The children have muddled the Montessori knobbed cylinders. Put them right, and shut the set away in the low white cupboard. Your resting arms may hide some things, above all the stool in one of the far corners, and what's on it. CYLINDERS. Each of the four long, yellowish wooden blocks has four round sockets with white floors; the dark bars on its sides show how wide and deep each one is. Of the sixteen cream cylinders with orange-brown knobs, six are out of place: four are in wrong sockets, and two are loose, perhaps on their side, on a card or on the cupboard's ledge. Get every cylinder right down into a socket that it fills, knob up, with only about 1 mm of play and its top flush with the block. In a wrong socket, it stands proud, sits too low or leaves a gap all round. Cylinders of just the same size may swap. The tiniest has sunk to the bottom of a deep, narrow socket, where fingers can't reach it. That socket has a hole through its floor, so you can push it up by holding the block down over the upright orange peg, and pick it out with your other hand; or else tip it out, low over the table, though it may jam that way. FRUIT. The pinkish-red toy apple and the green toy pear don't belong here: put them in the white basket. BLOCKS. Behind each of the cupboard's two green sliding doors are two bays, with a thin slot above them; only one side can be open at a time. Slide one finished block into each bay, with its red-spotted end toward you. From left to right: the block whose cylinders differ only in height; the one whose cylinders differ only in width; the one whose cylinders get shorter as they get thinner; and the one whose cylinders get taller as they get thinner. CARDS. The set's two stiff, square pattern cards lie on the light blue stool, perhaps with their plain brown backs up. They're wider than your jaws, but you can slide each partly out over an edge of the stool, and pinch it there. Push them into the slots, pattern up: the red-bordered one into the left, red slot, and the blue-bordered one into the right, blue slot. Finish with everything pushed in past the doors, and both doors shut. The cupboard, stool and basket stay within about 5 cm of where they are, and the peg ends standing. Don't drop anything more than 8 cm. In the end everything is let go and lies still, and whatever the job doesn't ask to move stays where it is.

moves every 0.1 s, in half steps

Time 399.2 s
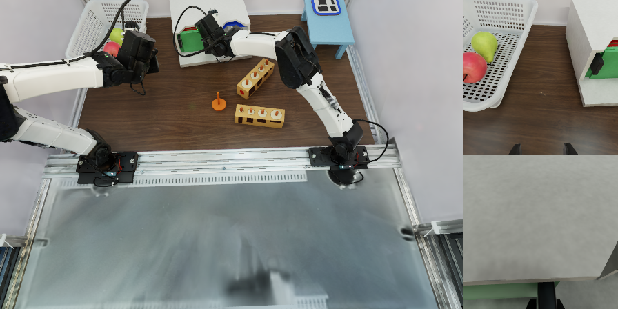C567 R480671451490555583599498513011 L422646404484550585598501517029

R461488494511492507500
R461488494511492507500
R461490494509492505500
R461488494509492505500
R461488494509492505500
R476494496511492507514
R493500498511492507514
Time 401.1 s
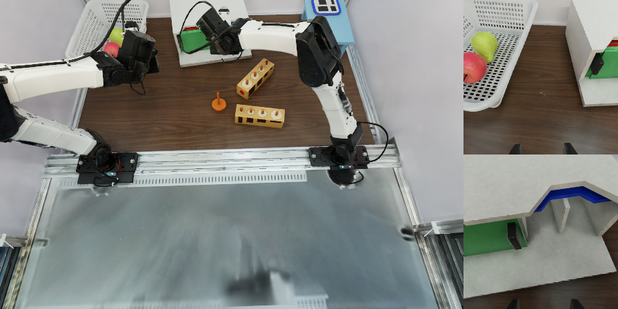C567 R490660434496564577600504502036 L422646404484550585598501517029

R578472409477558506539
R581468406481560505526
R585476405487562503518
R589486404490564498500
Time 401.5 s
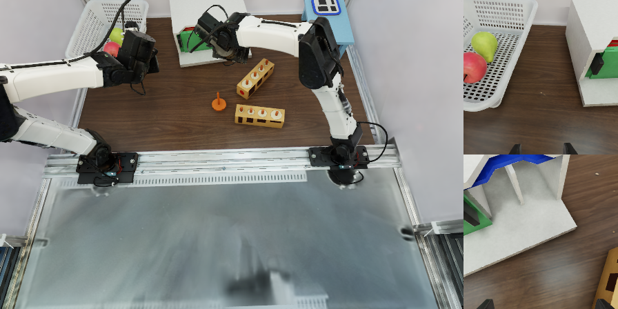C567 R499661421515574565596503474074 L422646404484550585598501517029

R570484428497550497500
R565490438502544496500
R559500446506538495500
R556508445506536492500
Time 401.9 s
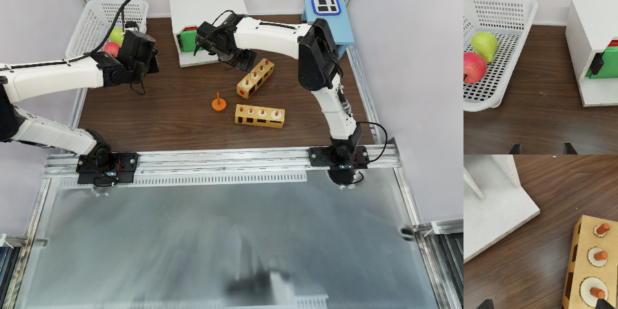C567 R505661414526576560590503457075 L422646404484550585598501517029

R554514447507530489500
R546506456505522491500
R543506461505518488500
R540502467507516489500
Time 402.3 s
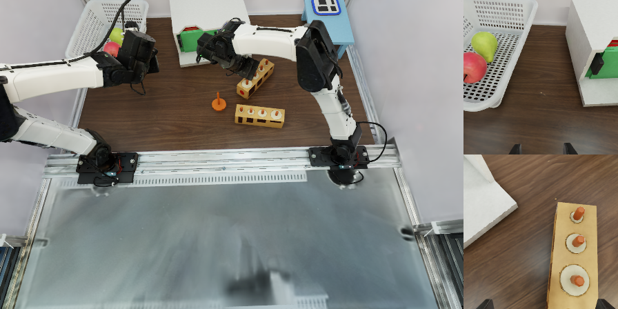C567 R509665409533575557585502447075 L422646404484550585598501517029

R537498469507514489500
R535502468505512488500
R534500469505512488500
R532500470505512488500
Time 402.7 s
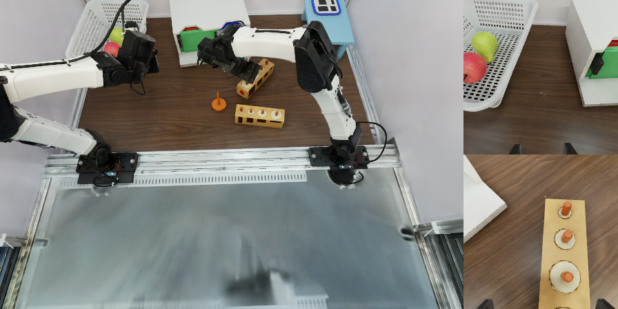C567 R511666407537575555581503442075 L422646404484550585598501517029

R535502470505510488500
R532502473504508486500
R530500477503506485500
R523492481505504488500
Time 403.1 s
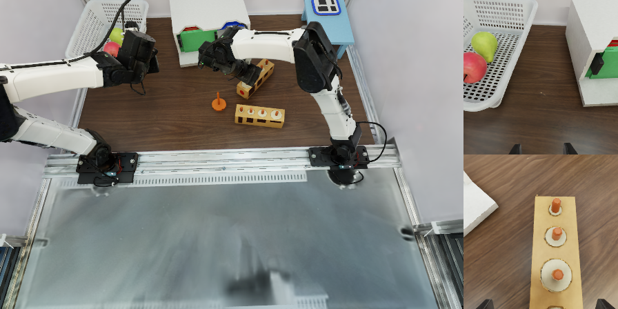C567 R513668406539574554579503439075 L422646404484550585598501517029

R521492482504502486500
R520492483504500486500
R520494483503500487500
R520494486503500487500
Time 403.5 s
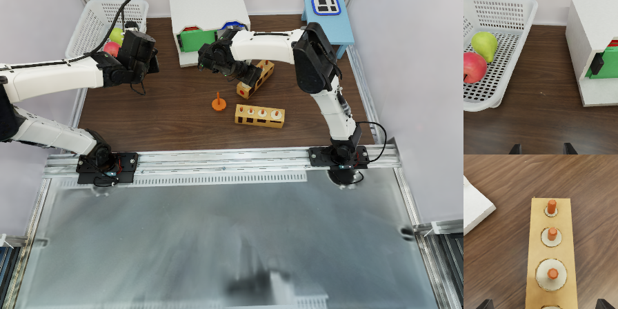C567 R513667405541573555579502439075 L422646404484550585598501517029

R517496489501500492500
R512494495
R506494500
R501492502
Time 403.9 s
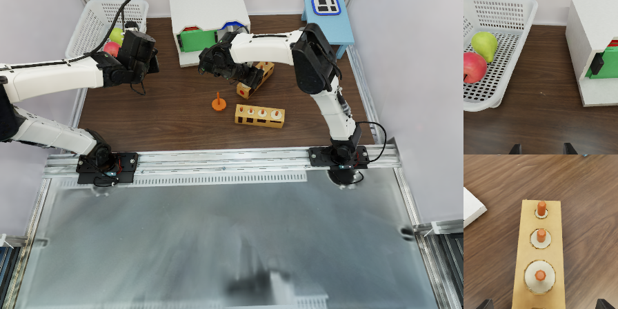C567 R516668403544571555579498439075 L422646404484550585598501517029

R498492501
R498492501
R498494501
R498496501
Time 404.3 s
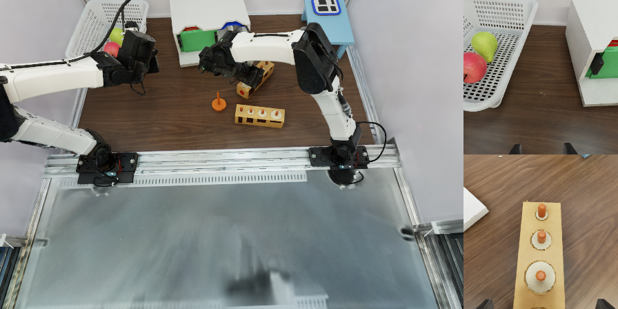C567 R516667403544571556579499439075 L422646404484550585598501517029

hold
R498504501
R498504501
R498504501
R498504501
R497504500
R497504500
R497504500
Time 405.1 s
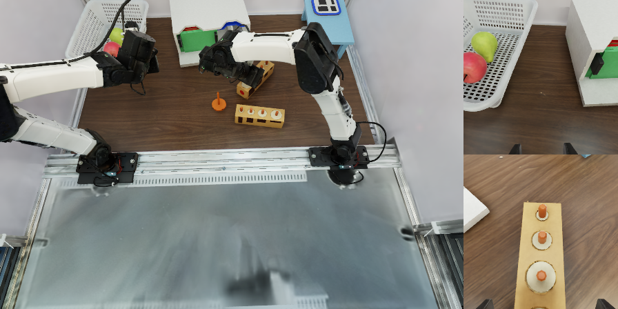C567 R516666404543571556579500439075 L422646404484550585598501517029

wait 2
R495524497500502500500
R491546495500506500500
R491546495
R493560495
R493566495
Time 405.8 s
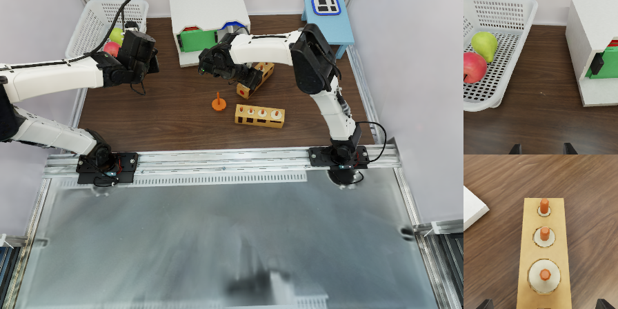C567 R515670404544571556578501438075 L422646404484550585598501517029

R495566494
R494560492
R495556494
R495550494
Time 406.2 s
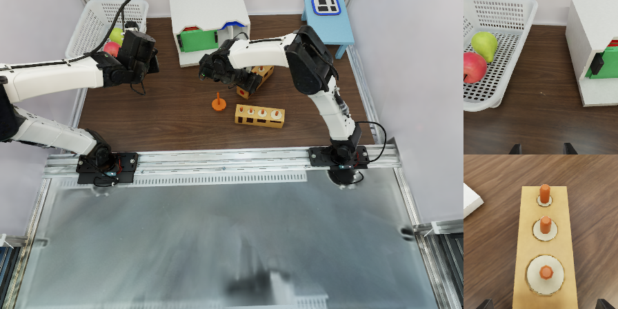C567 R515674404544571556578501437075 L422646404484550585598501517029

R496550493
R496550493
R498550491
R498550491
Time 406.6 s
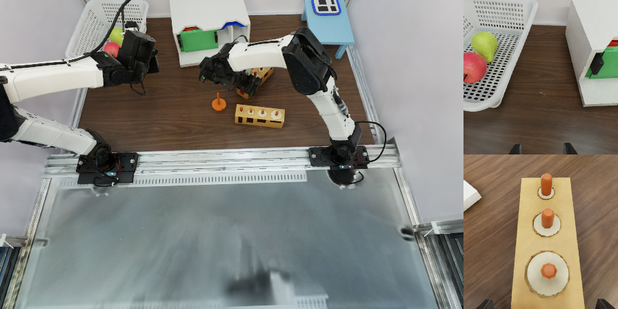C567 R514678404543571556578502437075 L422646404484550585598501517029

R499544493
R499538493
R499532493
R501530492
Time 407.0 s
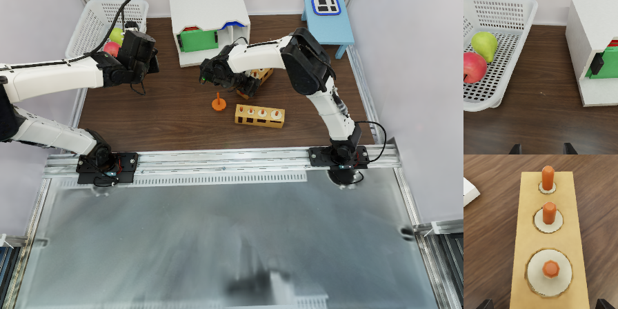C567 R514679404543571556578502437075 L422646404484550585598501517029

R501530492496502495500
R501526492
R500518494
R499504496
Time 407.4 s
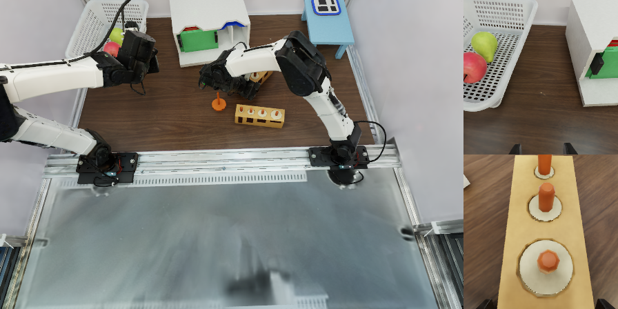C567 R514683403545570555578499437075 L422646404484550585598501517029

R499496498
R499496498
R500496500
R500494500
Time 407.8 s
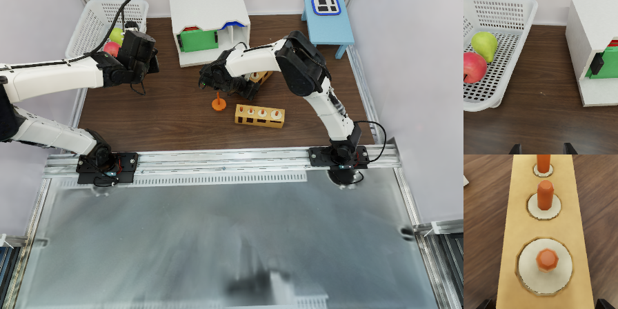C567 R514683403545571554577499437075 L422646404484550585598501517029

R500494500
R500494500
R500494500
R500494500
R498494501
R498494501
R498494501
R498494501
R497496503
R497496503
R497496503
R497496503
R497496503
R497496503
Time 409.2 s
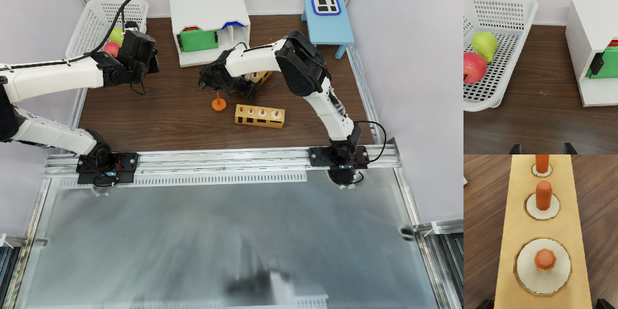C567 R515683403545571554577499437075 L422646404484550585598501517029

R498496501501500502460
R498496501501500502460
R500498500500500500460
R500498500500500500460
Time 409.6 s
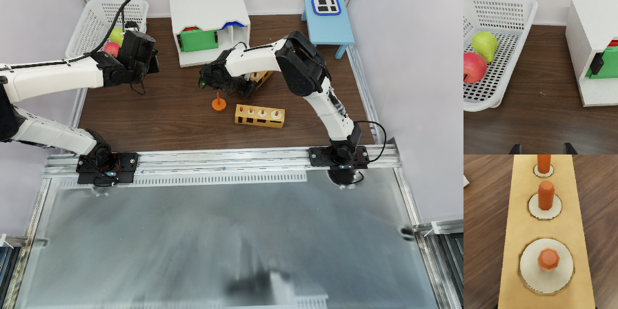C567 R514683403545571554577499437052 L422646404484550585598501517029

R500498500500500500460
R500498500500500500460
R500474500
R500450500
R500430500
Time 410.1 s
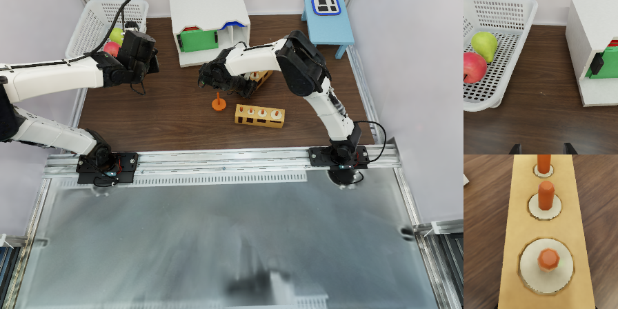C567 R514682402545572553577499436052 L422646404484550585598501517029

R503412503
R507422505
R509438505506498498490
R511458504506498495490
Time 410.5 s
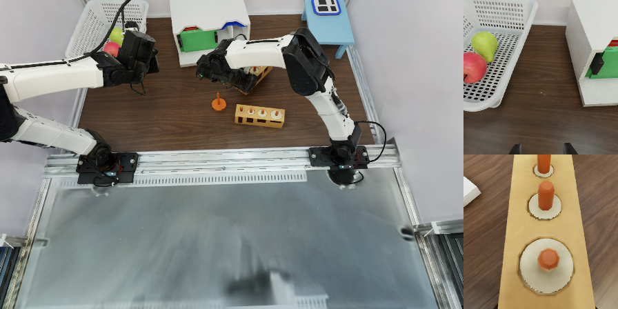C567 R513675402544573552577499436052 L422646404484550585598501517029

R509472505506498495490
R508476506506498495490
R506476508507498496490
R506476508506498498490
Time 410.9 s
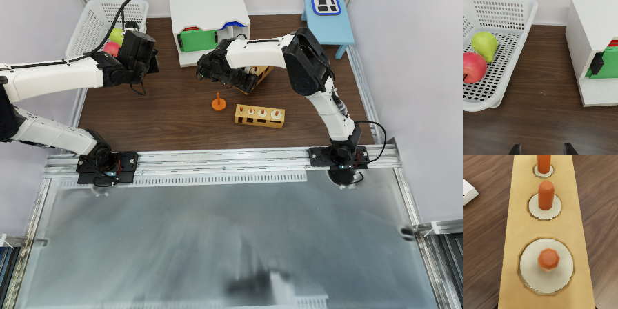C567 R514674402545573552577498436052 L422646404484550585598501517029

R505478509506498498490
R502480509506498498490
R502488509506498498490
R502494509506498498490
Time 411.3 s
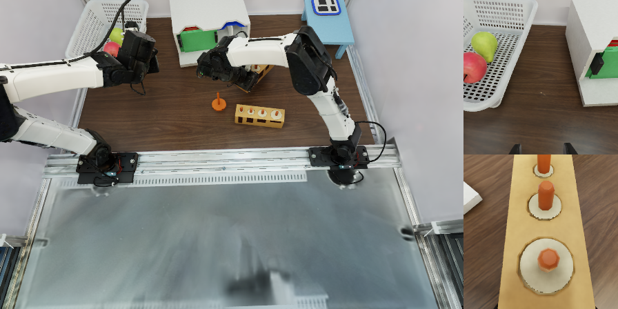C567 R514672402545572553577499437052 L422646404484550585598501517029

R501498507
R501500504
hold
hold
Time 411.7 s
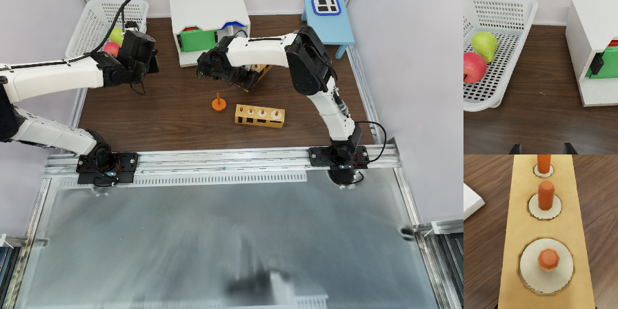C567 R514671403545571554578499437052 L422646404484550585598501517029

R500504500
R500504500
R502506499
R503506497
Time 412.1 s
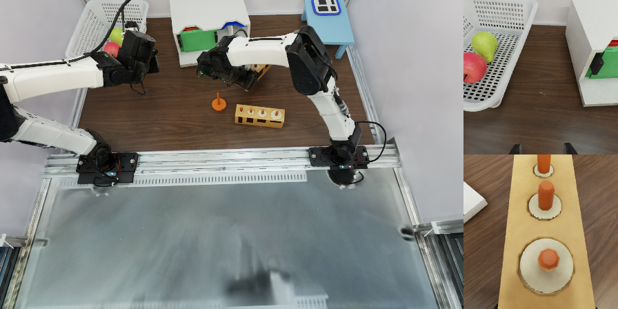C567 R514671403544571555578500437052 L422646404484550585598501517029

R503506497
R502504499
hold
hold
R493496504499488498490
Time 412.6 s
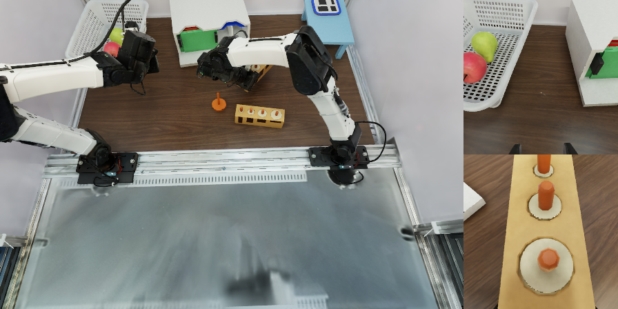C567 R514672403544571555578500437052 L422646404484550585598501517029

R485490507500478500490
R476480512500462500490
R464470517501452502490
R454466523504442502490
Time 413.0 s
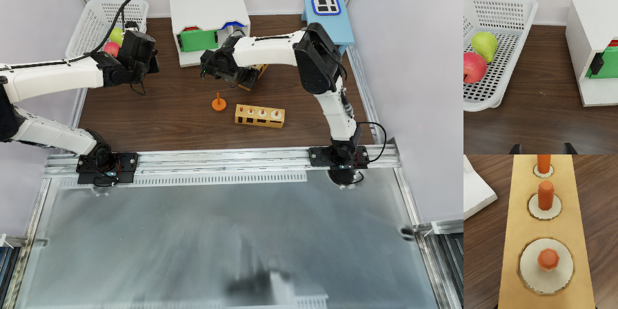C567 R513669404536572559587498450052 L422646404484550585598501517030

R445466525505438503490
R441470526504436502490
R437470527505436503490
R431470529505436506490
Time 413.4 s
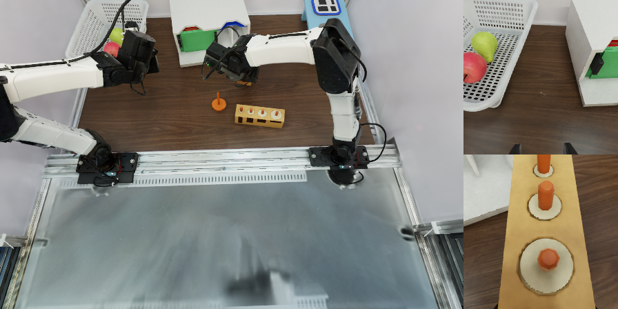C567 R510665406520571568597495476052 L422646404484550585598501517030

R429472528502436509490
R427476528499436511490
R429482531499436514490
R434492540499450517490
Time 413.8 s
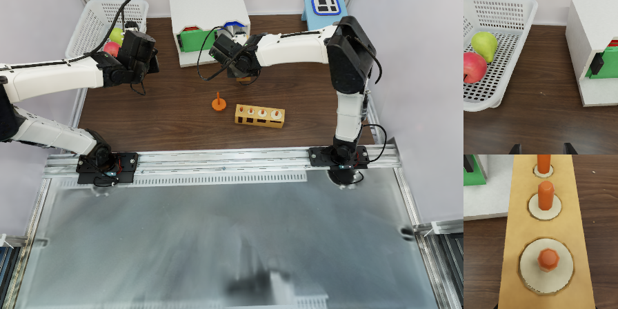C567 R507662408504571570600491503052 L422646404484550585598501517030

R434498542499464517490
R433498541501474520490
R434502537501482520490
R436506536501486523490
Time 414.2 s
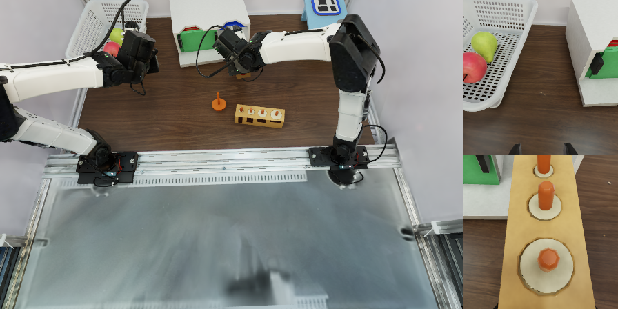C567 R505662411498572570599490513052 L422646404484550585598501517029

R439512536501490523490
R440514537501492523490
R441514539501494523490
R438510539501494523490
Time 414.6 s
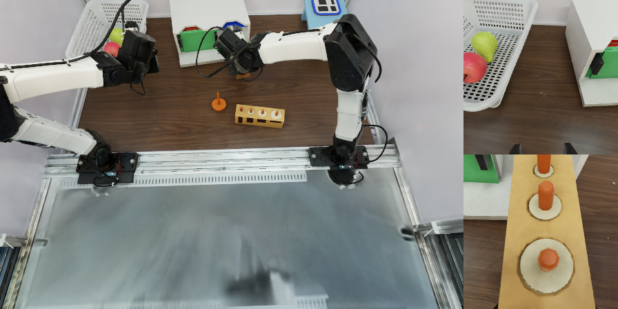C567 R505665413498572569598489514052 L422646404484550585598501517030

R439504536502494524490
R440500532502492524490
R442498528502492524490
R442498525502492524490
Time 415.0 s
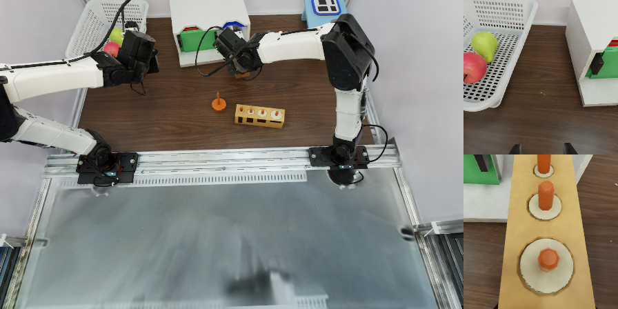C567 R505665414498572569598489514052 L422646404484550585598501517030

R444498523502494524490
R444498523502494524490
R448498522501494523490
R459494516503496519490
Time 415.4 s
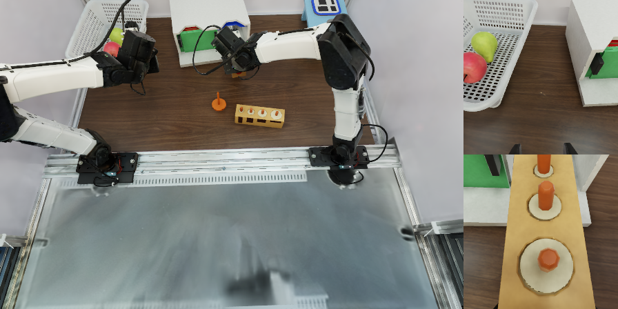C567 R501666416494573569599494516052 L422646404484550585598501517030

R471490512503498513490
R481488508503498510490
R488490505502500506490
R496496501
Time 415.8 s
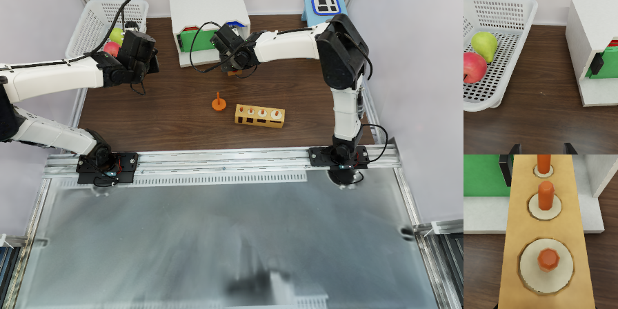C567 R497665418488571569599500517052 L422646404484550585598501517030

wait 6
R504502499
R504502499
R504502499
R504502499
hold
R504502499
R504502499
hold
R504506502
R503512503
R502518506
R504522507
R503526510
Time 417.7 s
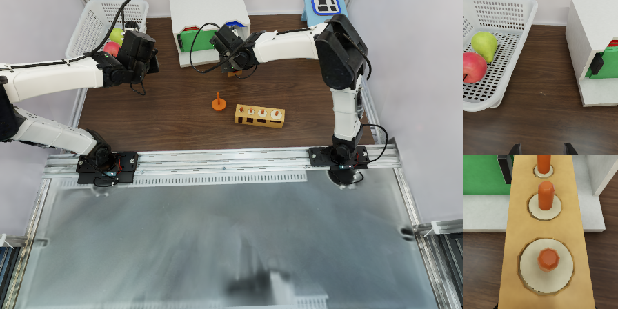C567 R497667418489572569599499517052 L422646404484550585598501517030

R505526512
R505526512
R506528510
R508532509
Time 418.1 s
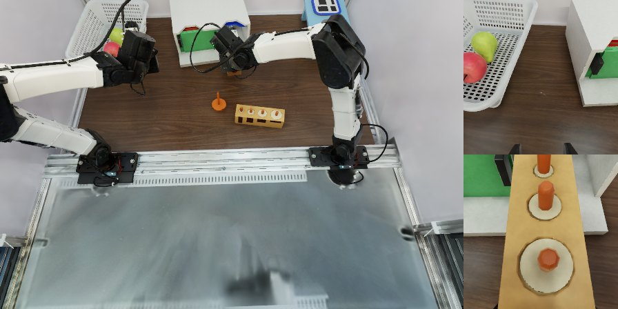C567 R497668419489571569599500516052 L422646404484550585598501517030

R509536508502498499490
R509538508
R508538506
R505534509
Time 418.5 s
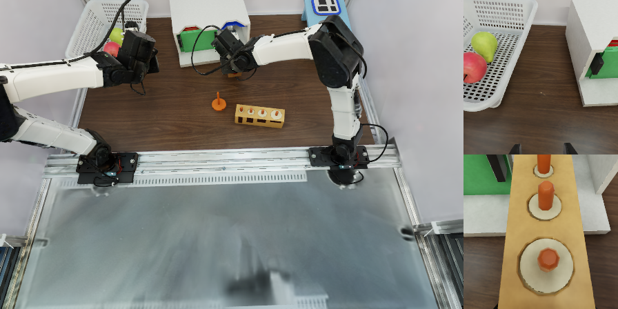C567 R497671420489571570599500515052 L422646404484550585598501517030

R503532510
R505532512
R505532512
R503530513
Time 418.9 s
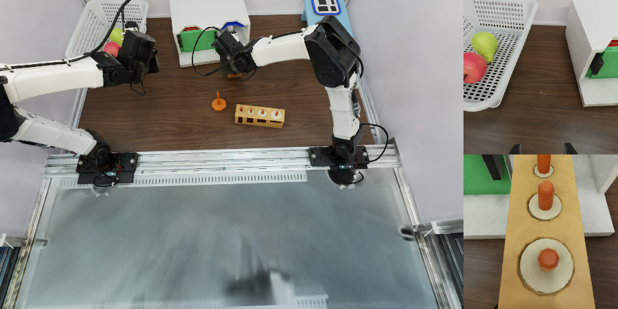C567 R497674422489571570599500515052 L422646404484550585598501517030

R502528514
R500524516
R499520517
R494512518500494503490
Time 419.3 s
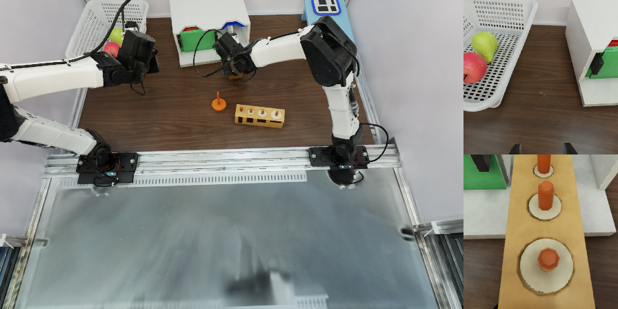C567 R499677424491571570599498514052 L422646404484550585598501517030

R490506522500494503490
R485502523501494504490
R482500525501494504490
R480498520501492504490
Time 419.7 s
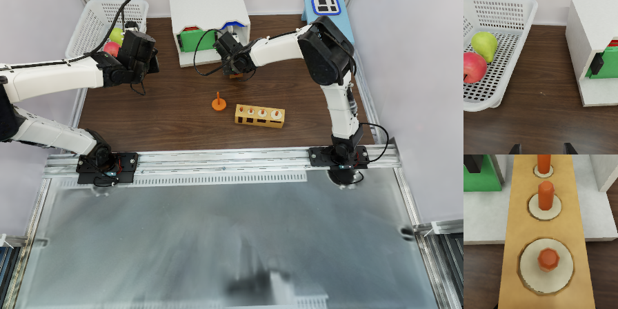C567 R499678426492571569599498514052 L422646404484550585598501517030

R477496516501492504490
R475496513501492504490
R471498512501494504490
R476498509501494504490
